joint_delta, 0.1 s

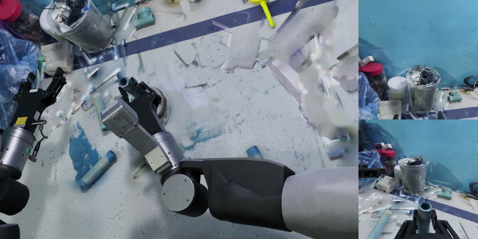R joints 28 34 -88 -104 35 -11 -53, 410 35 110, 90 42 -14, 42 -91 0, 22. L joints 22 8 -1 -120 -8 23 -6, 465 214 147, 95 -15 -28, -14 -99 3, 70. Camera 126 -244 685, 31 28 -91, -10 -94 -33

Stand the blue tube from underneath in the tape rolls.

R495496497514496488504478
